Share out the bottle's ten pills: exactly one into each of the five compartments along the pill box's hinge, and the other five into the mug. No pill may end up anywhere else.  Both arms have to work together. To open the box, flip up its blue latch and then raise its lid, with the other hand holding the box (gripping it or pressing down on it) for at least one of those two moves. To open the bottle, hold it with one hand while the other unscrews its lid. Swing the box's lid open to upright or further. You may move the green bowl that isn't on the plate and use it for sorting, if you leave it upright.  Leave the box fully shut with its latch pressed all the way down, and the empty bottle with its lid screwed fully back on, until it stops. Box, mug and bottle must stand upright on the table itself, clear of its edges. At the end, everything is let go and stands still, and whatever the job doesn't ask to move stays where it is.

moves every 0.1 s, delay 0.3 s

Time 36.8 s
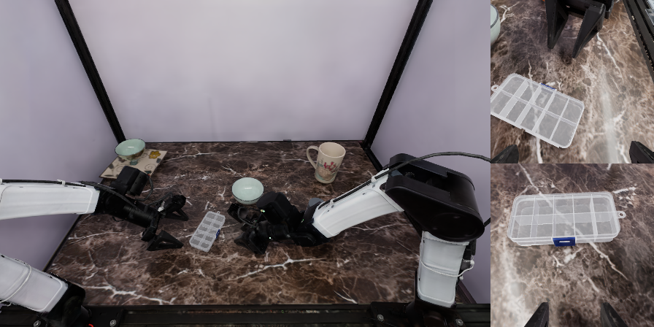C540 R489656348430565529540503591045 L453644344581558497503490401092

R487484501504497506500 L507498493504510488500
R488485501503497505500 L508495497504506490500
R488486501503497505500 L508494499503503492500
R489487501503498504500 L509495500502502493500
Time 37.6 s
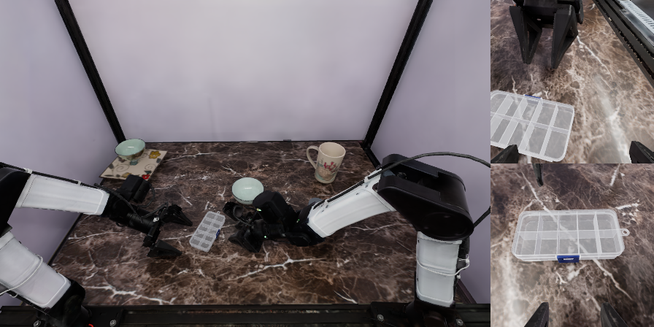C540 R485654349426561529538502592045 L455648341587549488487499401092

L505490499498501495500
L505491498498501495500
L505491498497501495500
L504492498498501496500
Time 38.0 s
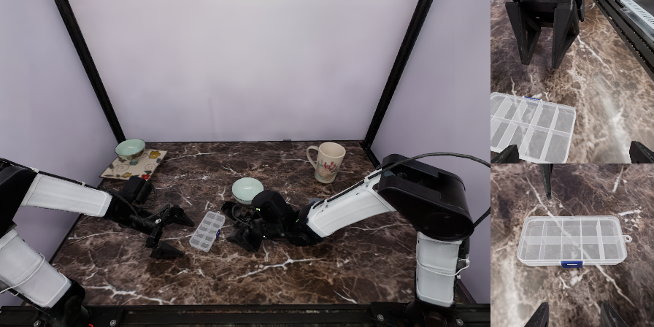C540 R484653349425560529537502593045 L456649342587548488486501401092

L503494498498501497500
L502496499
L501497500
L500498501
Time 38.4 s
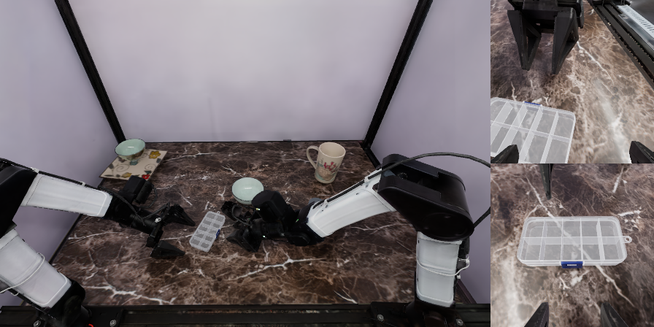C540 R484653349425560529537502593045 L456647341588545487486500401092

hold
hold
hold
hold
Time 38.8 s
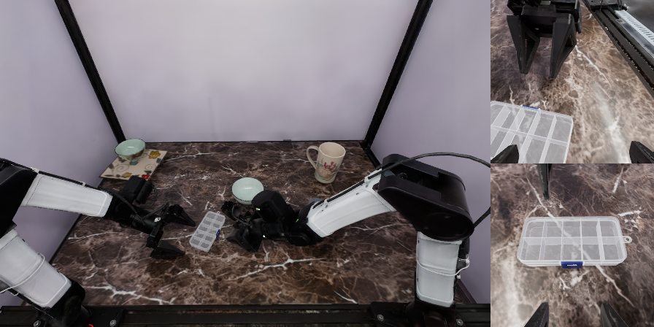C540 R484653349425560529537502593045 L457647341589544486485498401092

hold
hold
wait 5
R494505501501500501500 L504508501
R489510503 L508515502501498500500
